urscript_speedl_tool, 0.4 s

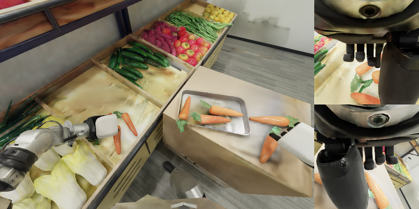R 424 413 122, 36 85 38, -73 0 69, 64, tips -28 72 188, -27 151 197, -32 92 126, -46 99 117, -68 102 119. L -257 501 213, -25 97 5, -94 -23 -24, 72, tips -66 -63 183, -69 -152 190, -57 -90 120, -69 -97 107, -91 -102 104. Camera 830, -3 81 58, 100 4 0

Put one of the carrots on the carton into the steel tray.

speedl(in_tool([0.006, 0.011, 0.014, 0.00, 0.00, 0.00]), a=5) # right
rq_move(64) # right
set_thumb([0.000, 0.000, 0.000]) # right
set_index([0.000, 0.000, 0.000]) # right
set_middle([0.000, 0.000, 0.000]) # right
set_ring([0.000, 0.000, 0.000]) # right
set_little([0.000, 0.000, 0.000]) # right
speedl(in_tool([0.000, 0.000, 0.000, 0.00, 0.00, 0.00]), a=5) # left
rq_move(78) # left
set_thumb([0.000, 0.000, 0.000]) # left
set_index([0.000, 0.000, 0.000]) # left
set_middle([0.000, 0.000, 0.000]) # left
set_ring([0.000, 0.000, 0.000]) # left
set_little([0.000, 0.000, 0.000]) # left
